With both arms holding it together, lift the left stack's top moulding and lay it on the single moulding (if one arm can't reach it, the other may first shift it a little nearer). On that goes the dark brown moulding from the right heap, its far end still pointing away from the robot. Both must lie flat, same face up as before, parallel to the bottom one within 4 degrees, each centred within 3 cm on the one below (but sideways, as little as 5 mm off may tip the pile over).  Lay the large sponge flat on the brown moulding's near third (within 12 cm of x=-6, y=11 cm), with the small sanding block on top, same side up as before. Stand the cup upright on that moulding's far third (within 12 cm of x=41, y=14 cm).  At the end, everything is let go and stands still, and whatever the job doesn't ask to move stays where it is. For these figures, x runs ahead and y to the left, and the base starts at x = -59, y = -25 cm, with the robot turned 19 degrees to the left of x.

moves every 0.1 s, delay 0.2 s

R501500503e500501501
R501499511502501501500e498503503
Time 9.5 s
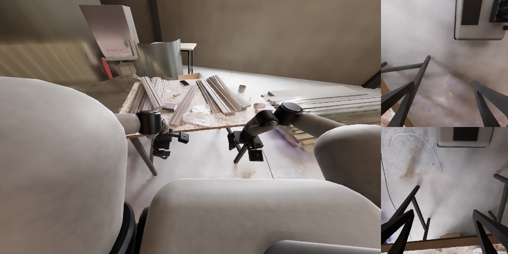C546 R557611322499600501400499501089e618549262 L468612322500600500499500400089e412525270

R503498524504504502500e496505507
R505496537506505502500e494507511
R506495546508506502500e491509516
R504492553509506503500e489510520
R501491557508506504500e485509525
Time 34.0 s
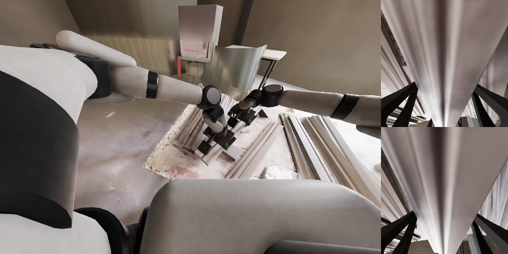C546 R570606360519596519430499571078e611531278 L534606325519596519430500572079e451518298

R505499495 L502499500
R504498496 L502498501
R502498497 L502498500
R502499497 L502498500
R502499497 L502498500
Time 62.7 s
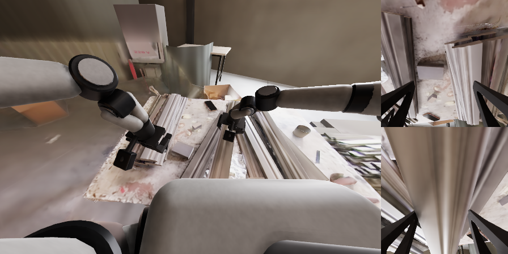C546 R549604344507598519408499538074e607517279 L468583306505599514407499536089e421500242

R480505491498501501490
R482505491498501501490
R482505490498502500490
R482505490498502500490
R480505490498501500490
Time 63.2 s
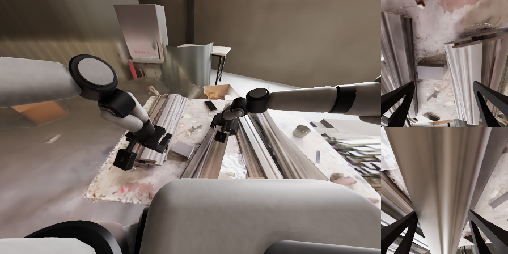C546 R542605343507598518409499542074e604519282 L468583306505599514407499536089e421500242

R480506490497501500490
R480506490497502500490
R480505490497502500490
R484505491
R484508490498500500490
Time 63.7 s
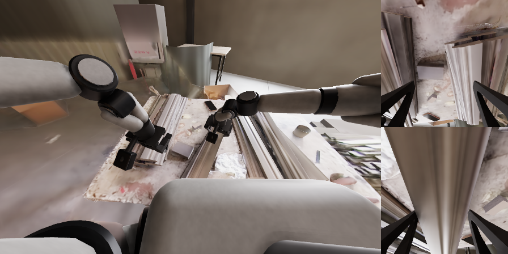C546 R535606342508598518412499547074e601521287 L468583306505599514407499536089e421500242

R485511491498502500490
R485513491
R489510493
R495512495
R499516497
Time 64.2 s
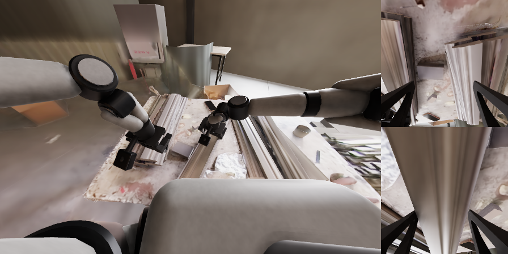C546 R527609339507598516412499548074e598525291 L468583306505599514407499536089e421500242

R500516496
R497512495
R496509498
R497507499
R498505497
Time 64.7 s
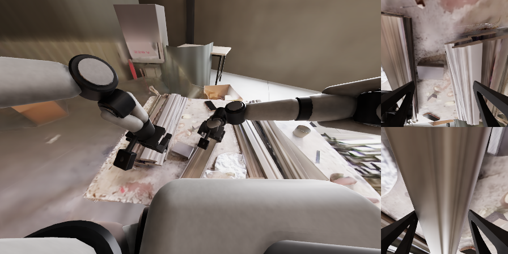C546 R528614339509598515413500549074e597527292 L468583306505599514407499536089e421500242

R497503497499500500514
R497503497500500500512
R497503497500500500510
R498504495
R498503495
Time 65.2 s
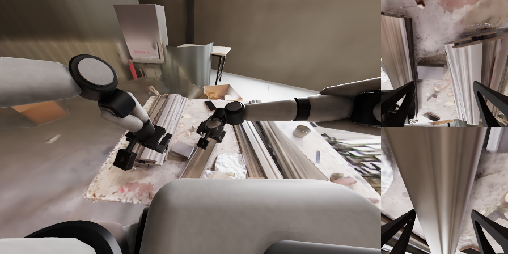C546 R528614340509598516413500549084e597528292 L468583306505599514407499536089e421500242

R499502497
R500502498
R500502498
R500495499
R500488500
R500485498
R501483499
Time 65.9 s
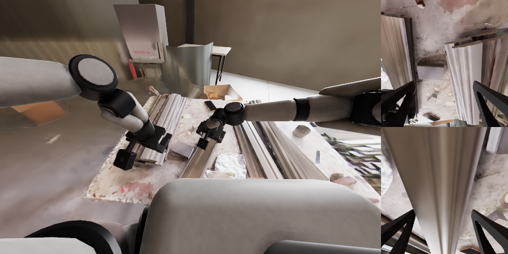C546 R527614340509598516413500549085e597528292 L468583306505599514407499536089e421500242

R502484498
R501485497
R501484498
R501484498
R502490498
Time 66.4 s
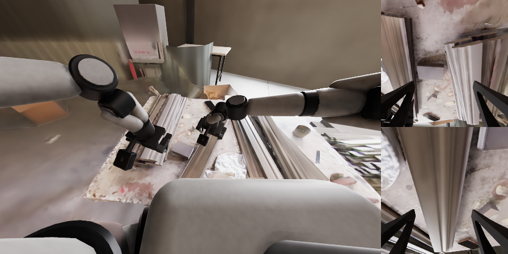C546 R527607340509598517413499549085e597524291 L468583306505599514407499536089e421500242

R502490497
R501487496
R500487498
R501493498
R502499496
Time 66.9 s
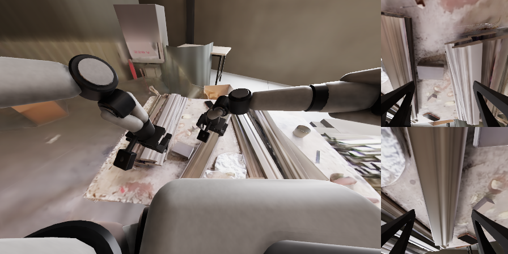C546 R527601340509598517413499549085e598521290 L468583306505599514407499536089e421500242

R501500496
R501500496
R501500496
R501499497
R501500498
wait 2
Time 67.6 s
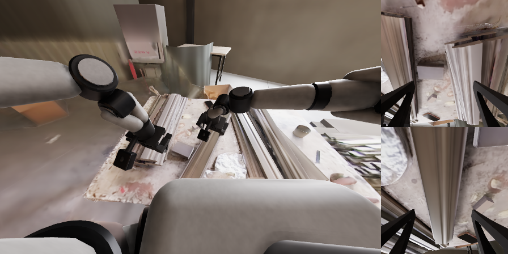C546 R527600340509598516413500549085e598520289 L468583306505599514407499536089e421500242

hold
R502499504e500500500
R508499515501502500500e501502500
R519500531504505500500e503503499
R534502547506508500500e505505498
R546503556507509500500e506507498
R558501562508511499500e507507498
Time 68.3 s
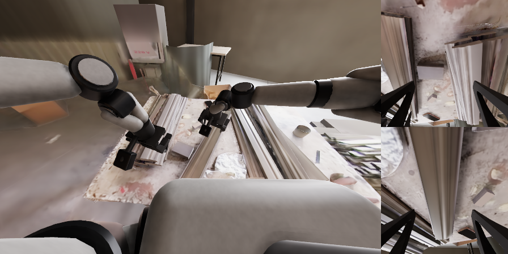C546 R533599349509598519415498552085e599521289 L468583306505599514407499536089e421500242

R572501562508513498500e507508498
R586503558507514497500e508509497
R599505551506515497500e509509496
R609507539505515496500e509510496
R617509525503516496500e510510495
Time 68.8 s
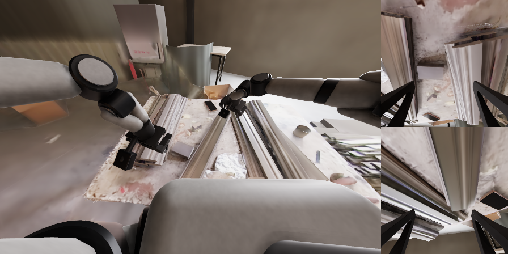C546 R564597377516595528426492567085e602524288 L468583306505599514407499536089e421500242

R619511509501517496500e509509495
R618513493500517497500e509509494
R612515479498516498500e509509494
R605516467497515498500e508508495
R593517459497514498500e507507495
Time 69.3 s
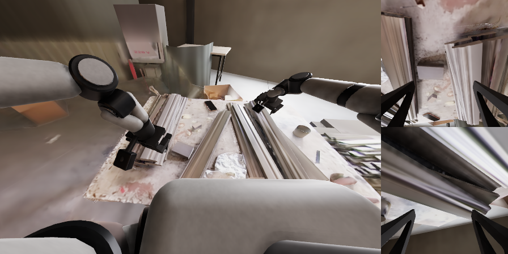C546 R621600384528593525447492585085e607528286 L468583306505599514407499536089e421500242

R579516455496513499500e506507495
R564515456496512500500e505506496
R550513460497510501500e504505497
R535511468498507501500e503504498
R521507480499504500500e502502499
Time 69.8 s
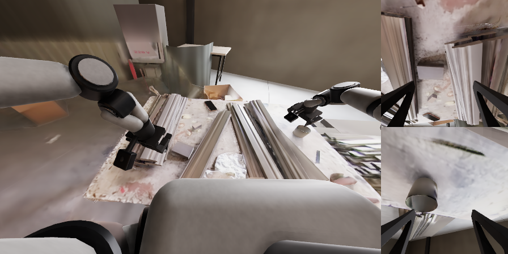C546 R662606364532594513469498595085e610531283 L468583306505599514407499536089e421500242

R509504492e500501500
R503503497
R503502498
R503502499
R502502499
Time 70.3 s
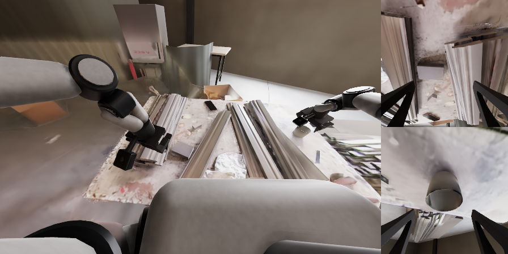C546 R669608358532594510474499596085e611531282 L468583306505599514407499536089e421500242

R503502498
hold
R501501499
hold
hold
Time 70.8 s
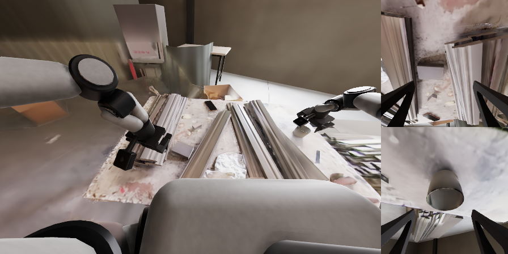C546 R669608357532594510474499596085e611531282 L468583306505599514407499536089e421500242

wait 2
L502502502500496500500
L504504504499492499500
L506507507499486499500
L507510510498483500500
L508511510498482500500
L509511510498482499500
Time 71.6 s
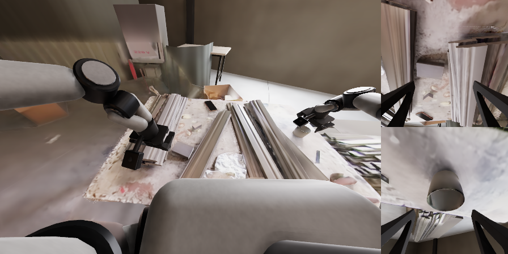C546 R669608357532594510474499596085e611531282 L471585308504599513403501522089e421500244

L508511510498481499500
L507511510498481500500
L508511509497481500500
L509511509497482499500e505499516
L509511510497482499500e506499517
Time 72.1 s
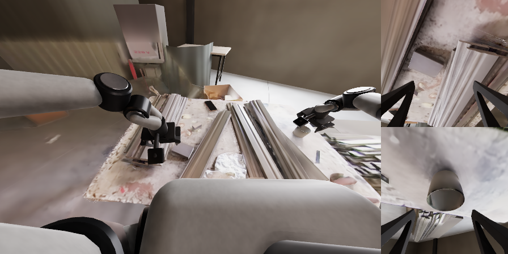C546 R669608357532594510474499596085e611531282 L476590313502599512401503489089e421502250

L508507513499482500500
L509506513499482501500
L509509510498482500500
L511510509498482499500
L510510510498482500500
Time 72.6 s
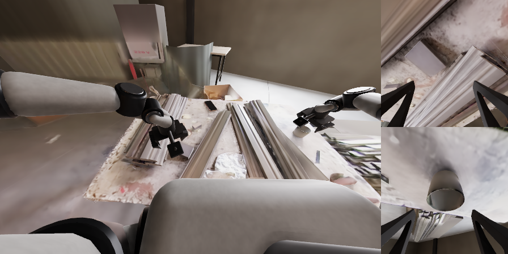C546 R669608357532594510474499596085e611531282 L481595318500600508411504454089e423503260

L510510509497482500500
L511510508497482499500
L509510510498482499500
L509510511498482500500
L510510510498482499500
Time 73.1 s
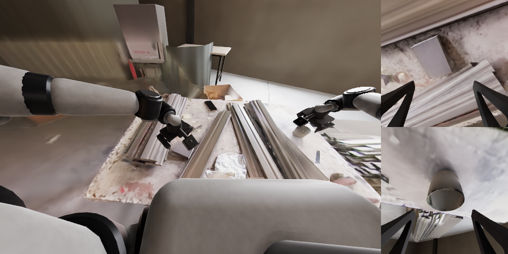C546 R669608357532594510474499596085e611531282 L486600322500600504429503429089e425506269

L511511510498482499500
L508517508498486499500
L505521506499492499500
L503521503499495500500
L502517503500495500500
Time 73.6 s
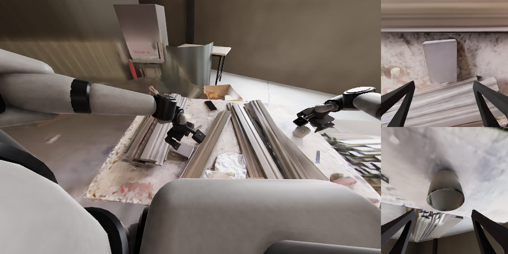C546 R669608357532594510474499596085e611531282 L490606327500600501451501413089e428512279

L502511502500497500500
L500509500
L498508501
L498509501
L498508502
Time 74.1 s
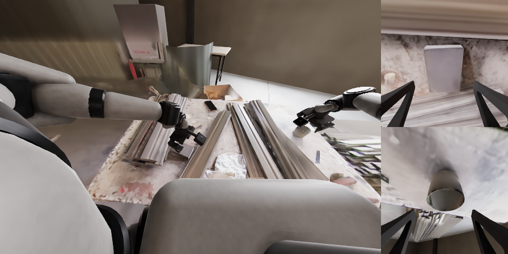C546 R669608357532594510474499596085e611531282 L491612327500600500455500410089e429517283

L498507502
L498507502
L498507502
L498506502
L498504502
